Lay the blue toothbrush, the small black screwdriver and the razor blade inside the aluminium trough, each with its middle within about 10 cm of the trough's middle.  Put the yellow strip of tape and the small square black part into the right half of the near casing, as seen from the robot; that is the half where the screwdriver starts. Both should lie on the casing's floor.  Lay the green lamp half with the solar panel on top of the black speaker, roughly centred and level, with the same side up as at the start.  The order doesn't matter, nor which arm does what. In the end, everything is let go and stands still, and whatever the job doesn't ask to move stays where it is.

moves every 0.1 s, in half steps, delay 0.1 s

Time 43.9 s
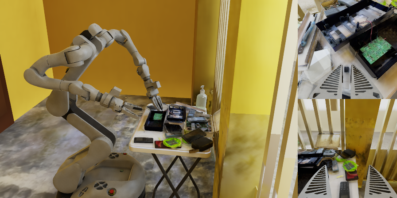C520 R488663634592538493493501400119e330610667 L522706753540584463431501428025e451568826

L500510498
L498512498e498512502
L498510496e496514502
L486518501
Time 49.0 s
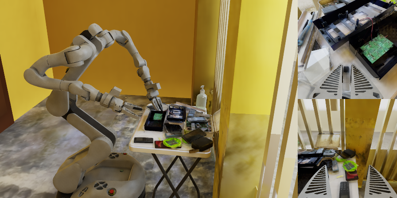C520 R488663634592538493493501400119e330610667 L523708753539584462430501429025e453569826

L500500500
L500500500
hold
hold
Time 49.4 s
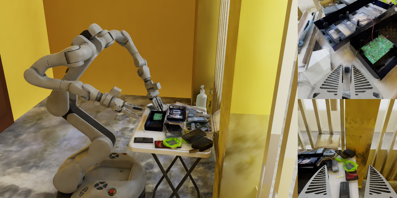C520 R488663634592538493493501400119e330610667 L523708753539584462430501429025e452569826

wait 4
L496502500
L492502499
L492502499
L494502499e490508505
hold
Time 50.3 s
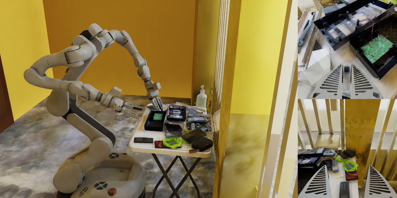C520 R488663634592538493493501400119e330610667 L523708753539584462430501429025e452569826

L494502497
L494502497
L496500496
L496502498
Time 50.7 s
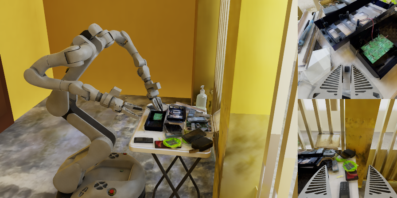C520 R488663634592538493493501400119e330610667 L522708753539584462430501429025e451570827

hold
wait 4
L500502498
hold
L504498500e496504502
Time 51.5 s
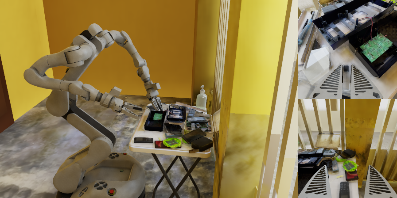C520 R488663634592538493493501400119e330610667 L521708753538584462429501429025e451570827

L500500500
L500500500
hold
L506496501
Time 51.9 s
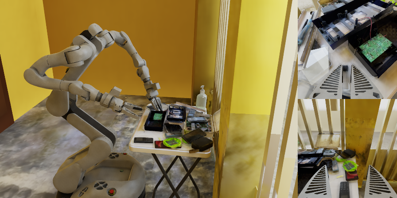C520 R488663634592538493493501400119e330610667 L521708752539584462429500429025e450571827

L504498502
L504498502
L506496501
L510494503
L508496503
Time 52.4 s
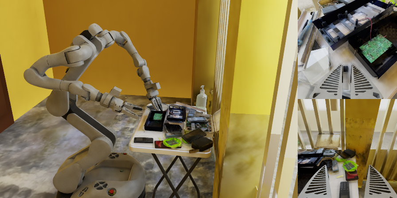C520 R488663634592538493493501400119e330610667 L522708752539584462429500429025e450570827

L504498504
L502500502
L502500502
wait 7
L502502500
hold
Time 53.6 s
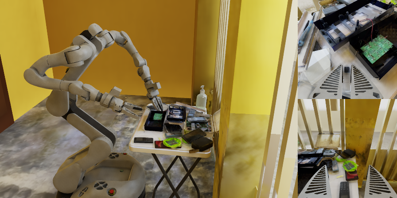C520 R488663634592538493493501400119e330610667 L522708753539584462430501429025e451570827

hold
hold
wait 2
L500502500
hold
